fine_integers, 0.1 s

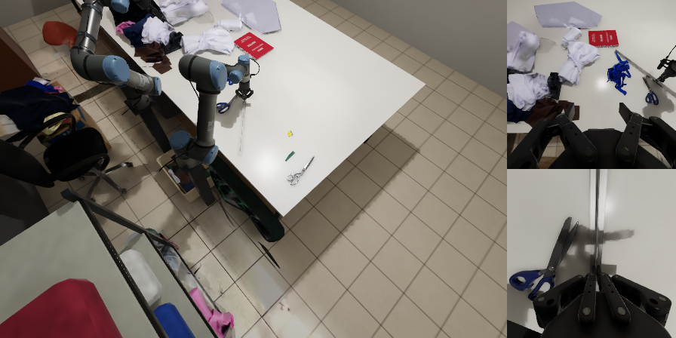R 574 -180 28, -11 -11 -99, 72 -69 0, 4. L 374 365 436, 48 0 -88, 1 -100 0, 88. Camera -187 -1091 1300, 31 32 -89, 74 -67 2
57440,-17999,2784,28234,12103,-2194,351,37438,36507,43569,30426,88,7785,8759

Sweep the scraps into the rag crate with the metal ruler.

59738,-16809,2797,26987,14290,-2185,18,37438,36507,43570,30426,89,7786,8760
